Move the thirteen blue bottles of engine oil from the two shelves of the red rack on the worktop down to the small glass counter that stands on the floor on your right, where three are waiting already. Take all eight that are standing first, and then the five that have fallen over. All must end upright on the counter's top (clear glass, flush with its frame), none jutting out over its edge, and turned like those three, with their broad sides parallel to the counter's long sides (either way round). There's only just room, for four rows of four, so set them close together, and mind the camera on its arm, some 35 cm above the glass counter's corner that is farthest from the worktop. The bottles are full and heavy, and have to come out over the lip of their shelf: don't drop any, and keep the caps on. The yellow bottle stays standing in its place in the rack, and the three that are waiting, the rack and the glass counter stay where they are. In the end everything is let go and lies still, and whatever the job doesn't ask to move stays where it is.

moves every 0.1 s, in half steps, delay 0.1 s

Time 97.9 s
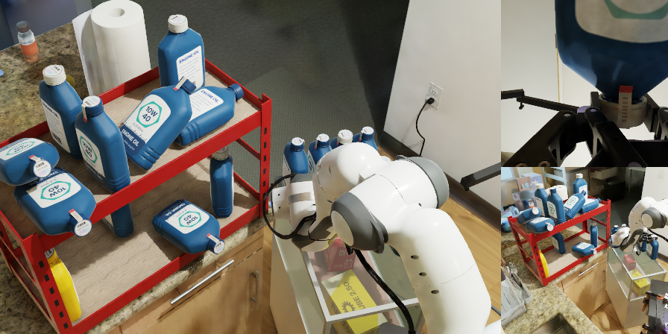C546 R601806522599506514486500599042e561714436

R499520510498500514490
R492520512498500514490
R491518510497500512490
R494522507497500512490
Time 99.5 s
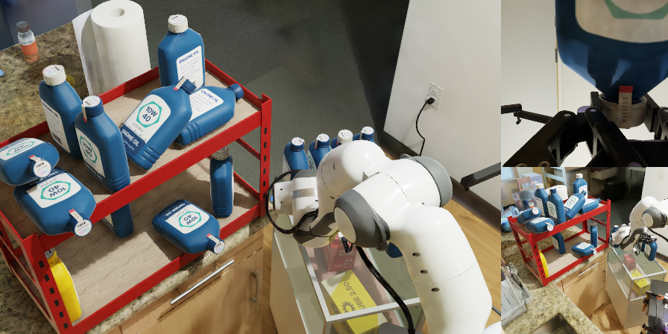C546 R601810524598513513487500599042e563715438

R499502498
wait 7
R499502498500500500526
R499502498500500500526
R499502498500500500526
R499504498500500500519
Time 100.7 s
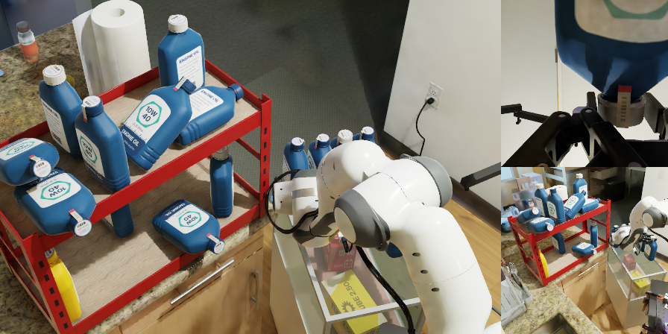C546 R601810524598513513486500599054e563715438

R499504498500500500509
R501504498
R501504496
R503502497
R503502497
R503502497
R503502497
R503502497
R501482498
R501460498
R487428494499496502500
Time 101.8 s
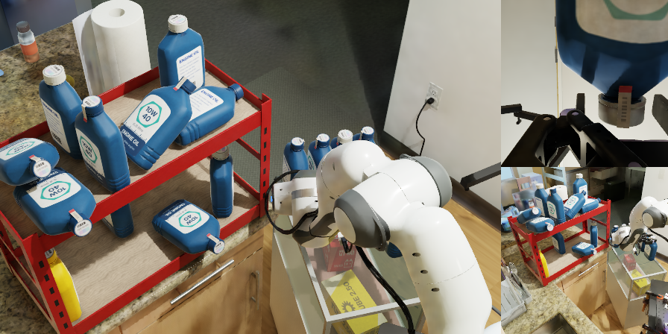C546 R600810524598513513487500599068e563714437

R476402491499492502500
R438382477496482505500
R408372466494472507500
R386370456492464506500
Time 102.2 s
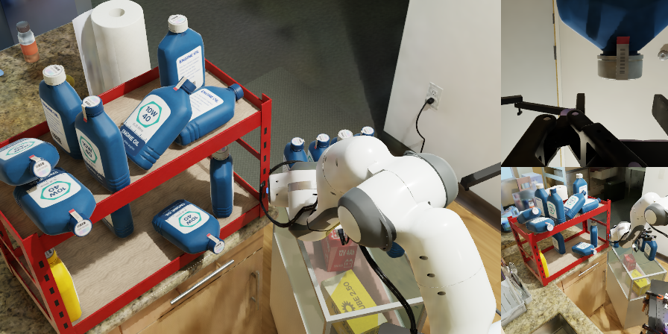C546 R595799523598514516484497599068e564708432

R379370450490460505500
R380374448491458503500
R383380451491460503500
R385384453491462503500
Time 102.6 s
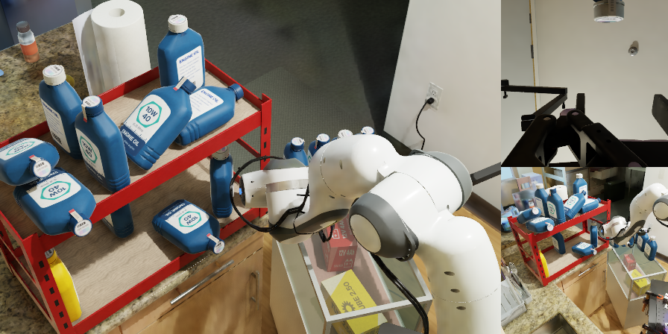C546 R575782517593519532468498595068e565695419

R382386455491462503500
R380388456491462503500
R377390457491464502500
R377390457491464502500
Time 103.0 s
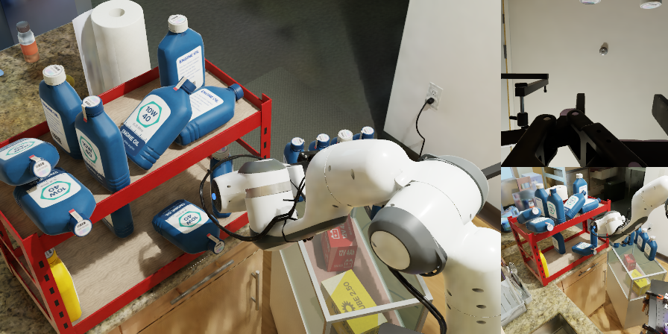C546 R556767509585523547452498588068e568687407

R376394459491464502500
R374394461489466501500
R372392462489466501500
R367392463489466501500
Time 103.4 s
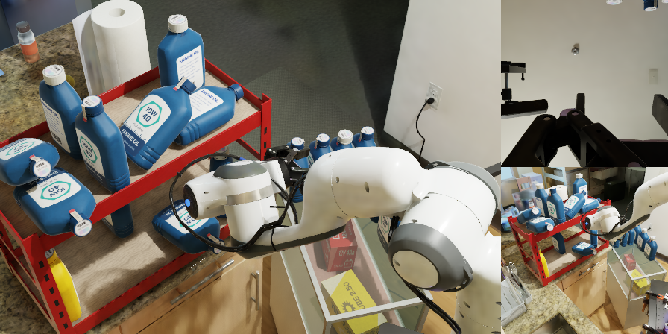C546 R536753502575527560438499578068e571682398

R365394464491466503500
R365396462491466503500
R363398464489464501500
R361400463489464501500
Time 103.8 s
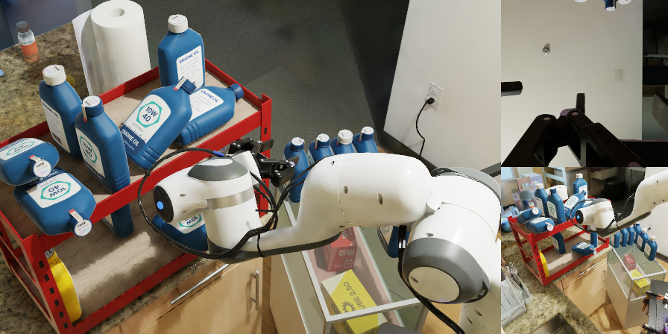C546 R516738495563531571426499567068e573680393

R358400464489462501500
R356402466489460501500
R353402467487456500500
R351404468487454500500
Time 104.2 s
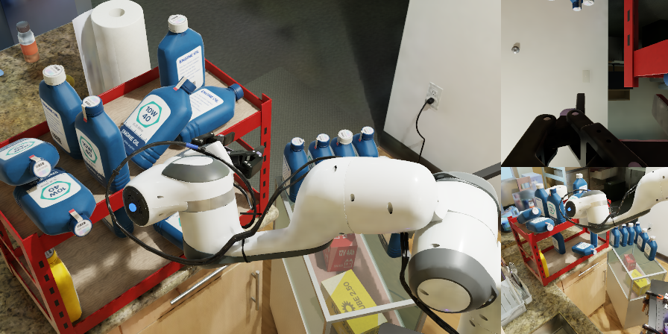C546 R496724486549535580415499553068e572680389

R348404470487452500500
R347406467489448501500
R343408466490448499500
R341412466488446499500
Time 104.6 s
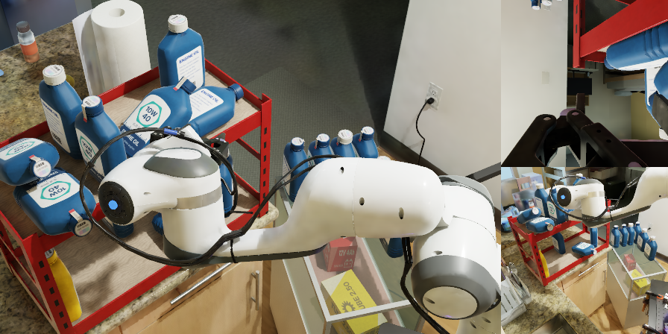C546 R476710479529540587405499532068e571680387

R339414467488446499500
R334418468488446497500
R332420469490446497500
R335430474492450498500
